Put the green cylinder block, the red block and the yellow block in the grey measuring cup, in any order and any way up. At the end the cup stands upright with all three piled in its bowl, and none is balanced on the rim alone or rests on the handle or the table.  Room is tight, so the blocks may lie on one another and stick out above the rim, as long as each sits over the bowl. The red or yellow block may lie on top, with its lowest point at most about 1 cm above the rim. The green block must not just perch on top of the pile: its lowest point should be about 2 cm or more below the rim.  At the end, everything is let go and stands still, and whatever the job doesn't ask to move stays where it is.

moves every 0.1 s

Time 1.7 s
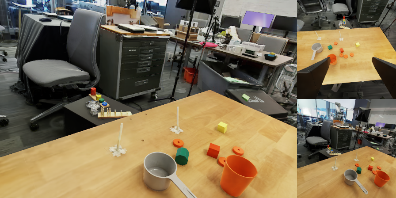C526 R613518334453562563580501560086

R498500501
R492502505500498499500
R484502510500496499500
R475505515499494499500
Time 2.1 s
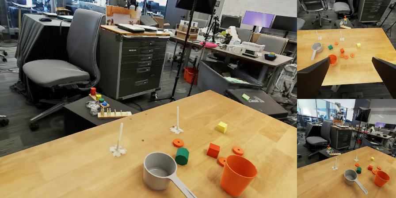C526 R609519337451563560578500563086

R467508519499492498500
R460514522499491498500
R454518524499490498500
R449524526499489497500
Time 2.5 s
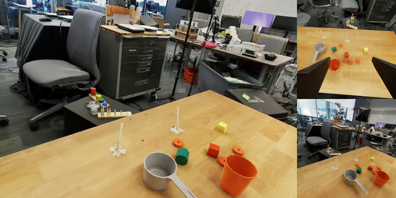C526 R592526346446566553569499572086

R446531526499488497500
R444538523499488497500
R444544521499488497500
R444549518499488498500
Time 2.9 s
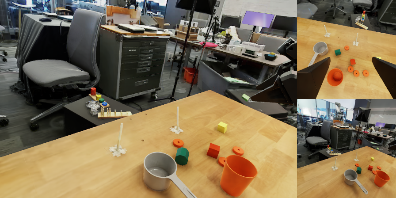C526 R570543355442570542556498583086

R446554514498487498500
R450556510499488498500
R454557506499489498500
R460555502499489498500
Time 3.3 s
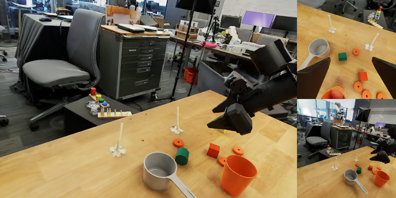C526 R551567359438573530542498591086

R465552499499490499500
R473546498500492499500
R478539496500493499500
R485528497499495500500
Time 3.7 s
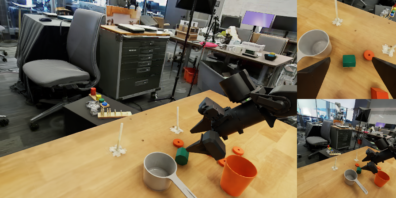C526 R541585357437574522532499595086

R491517498500497500500
R497506499
hold
R499497500
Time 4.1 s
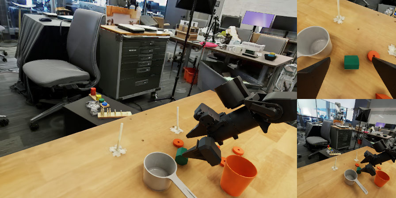C526 R540588357436574521530499595086

hold
hold
hold
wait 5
R500505501
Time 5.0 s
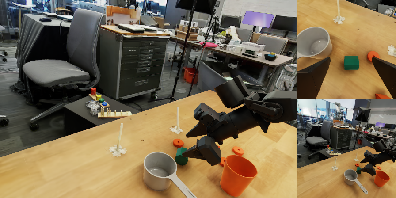C526 R540588357436574521530499595086

R500512502
R499516502499500500495
R499517501499500499495
R499510500500500500490
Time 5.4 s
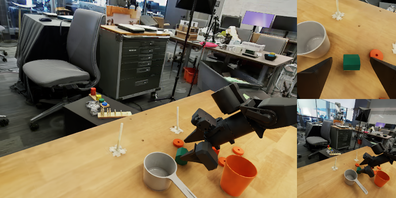C526 R540593358436574521530499595077

R499508501500500500490
R499512501500500500495
R498512502
R498511501500500500492
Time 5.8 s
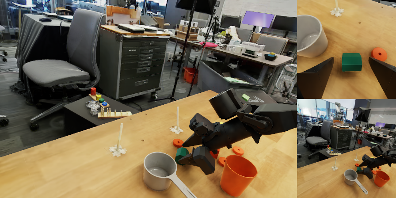C526 R539598358436574521530499595069

R499506500500500500490
R499501500500500500490
R501501500499500500490
R500500500500500500490
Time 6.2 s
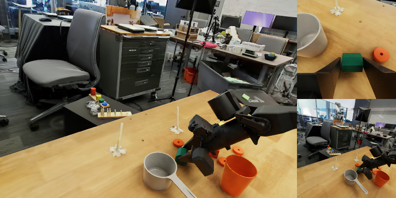C526 R539598358436574521530499595046

R500501500500500500490
R501501500500500500490
R500500499500499500490
R500501499500500500490
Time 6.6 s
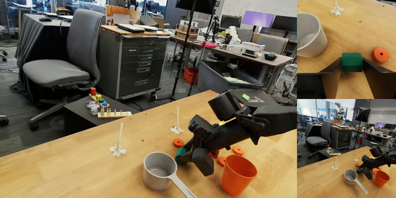C526 R539598358436574521530499595036

R500499500500500500495
R500501500500500500491
R500499501500500500495
R499500499500500500495
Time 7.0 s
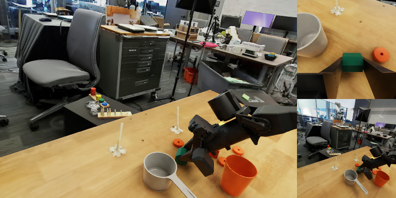C526 R539598358436574521530499595035

R501494500500500500495
R503488500500500500505
R503485499
R502484499
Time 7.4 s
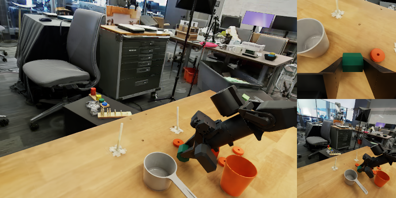C526 R540594358436574521530499595035

R501489500
R502489500
R502488499
R502485499
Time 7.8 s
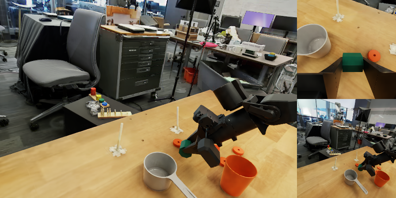C526 R540590357436574521530499595035

R502485499
R502485499
R502484500
R502483499
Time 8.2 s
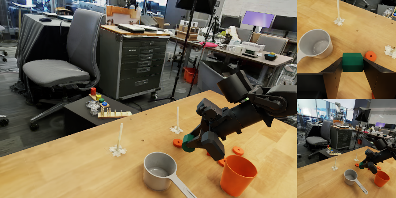C526 R541584357436574521530499595035

R502484499
R501491499
R500496501
hold
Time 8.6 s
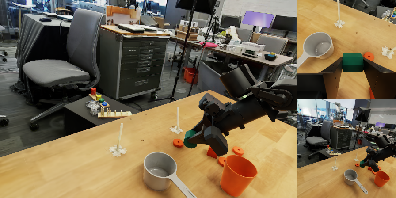C526 R541581357436574521530499595035

hold
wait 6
R493500494500501500500
R478500481499505499500
R462500463499509499500
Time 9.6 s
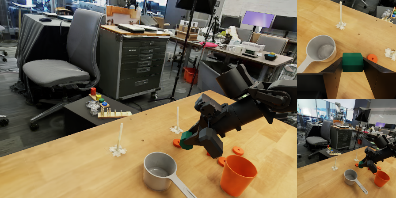C526 R536580353437574523534499594035

R454497453500511501500
R459497453500511502500
R472497467500508502500
R490499488500504501500
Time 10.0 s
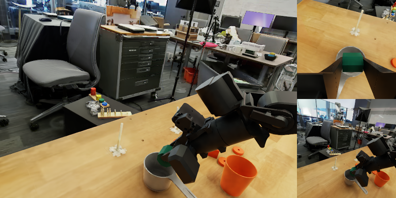C526 R521579336439573531545500589035

hold
R502501503
hold
hold
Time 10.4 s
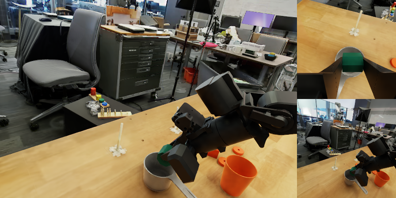C526 R522579337440573531546499589035

hold
hold
hold
R497505502
R494509503
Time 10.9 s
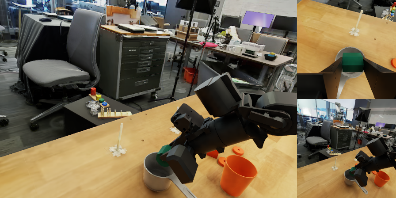C526 R521581337440573531546499589035

R493511505
R493512504
R494509504
R496511503
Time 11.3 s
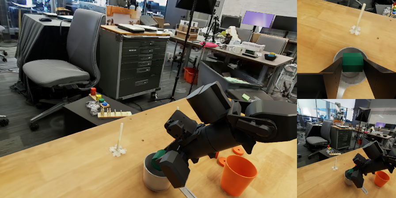C526 R519586339440573531546499589035

R496511503
R496512502
R496511502
R497511502
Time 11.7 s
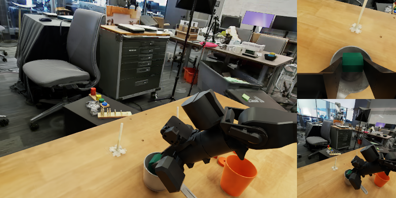C526 R517590339440573531546499589035

R497507501
R499503501500500500514
R499500500500500500509
hold
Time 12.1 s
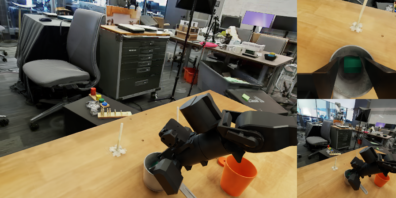C526 R517592340440573531546499589044

R500500501500500500495
hold
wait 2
R500498501
R501494499
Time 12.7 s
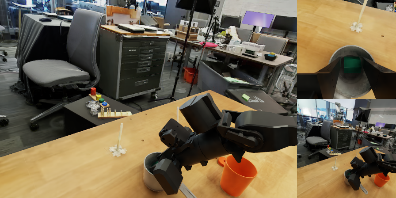C526 R517592340440574531546499589042

R501487499
R502486499
R502485498
R504486498
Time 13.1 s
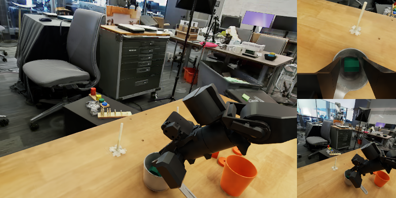C526 R518586339440574531546499589042

R505486497
R504490498500500499520
R503492498500500500520
R502495499500500500510
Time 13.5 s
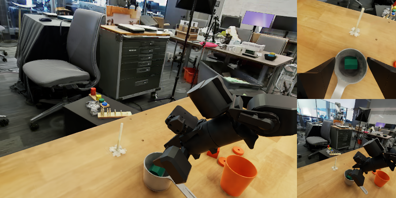C526 R519582339440574531545499589064

hold
hold
hold
hold
R505501510
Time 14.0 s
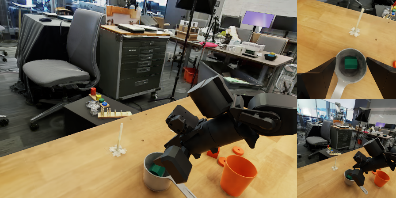C526 R519582339440574531545499589062

R521503536500503500500
R545507570500505500500
R570510596500508501500
R591510606501509501500
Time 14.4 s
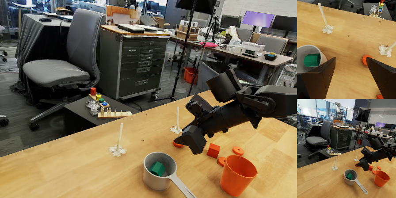C526 R540585368442573536553500585062

R605510600502509502500
R610508588503509502500
R605508570502508502500
R585505549502506501500
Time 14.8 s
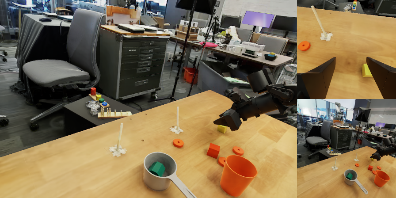C526 R583588401445571545563500578062

R554502528502503501500
R520501509
hold
hold
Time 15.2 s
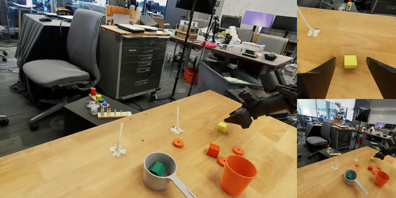C526 R592588405445569547564499577062

hold
hold
hold
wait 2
R499506502
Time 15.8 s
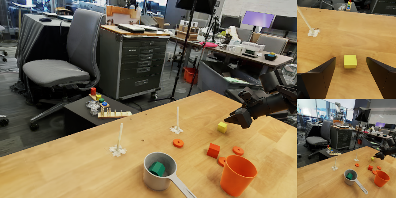C526 R592588405445569547564499577062

R497511503
R498511503
R498511502
R498512503
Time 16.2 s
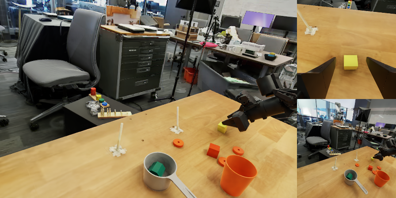C526 R591593406445569547564499577062

R497511502
R498512502499499500500
R498513503
R498511502
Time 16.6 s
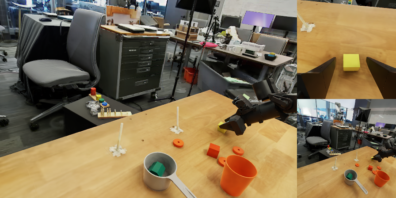C526 R590598407445570545563500577062

R498510500
R498509501
R499506501500500500495
R499502501500500500495
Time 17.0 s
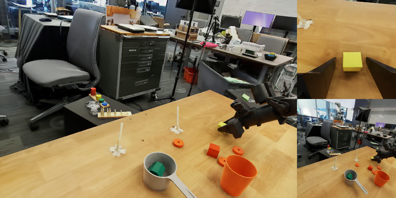C526 R590601407445570545563500577057

R501500501500500500490
R500500500501500500490
R501501501500500500490
R499501499500500500490
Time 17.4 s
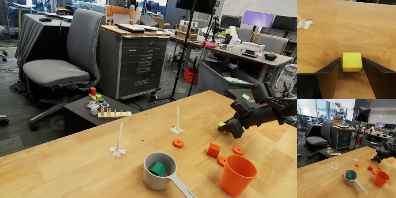C526 R590601407445570545563500577039

R500498501500500500490
R500501500500500500490
R500500500500500500490
R500500500500500500495
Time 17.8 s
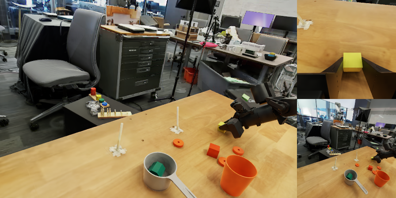C526 R590600407445570546563500577031

R500500500500500500492
R500500500500500500495
R500501500500500500495
R501495499500500500505
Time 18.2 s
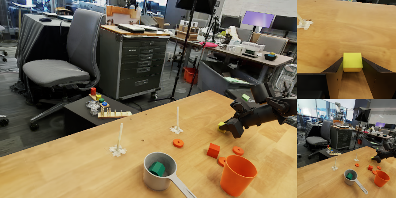C526 R590600407445570545563500577031

R502489498
R502485498
R500488499
R502491499
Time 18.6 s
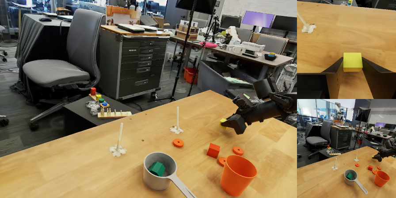C526 R590596407445570546563500577031

R502489498
R502484499
R502484498
R501484498
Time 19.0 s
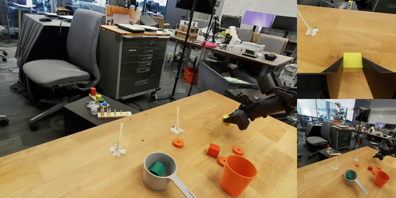C526 R591590406445570545563500577031

R502486498
R501491500
R500497500
hold
